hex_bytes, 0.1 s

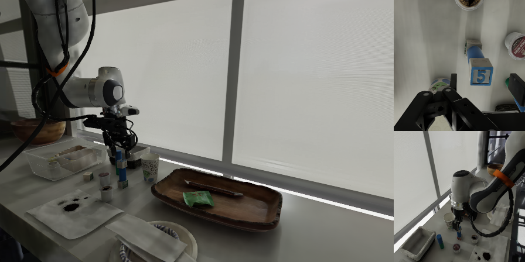R -302 302 796, 4 99 9, -93 0 36, 67. Camera 445, 1 23 97, 100 -4 0

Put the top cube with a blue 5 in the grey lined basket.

8038028318008008003DC
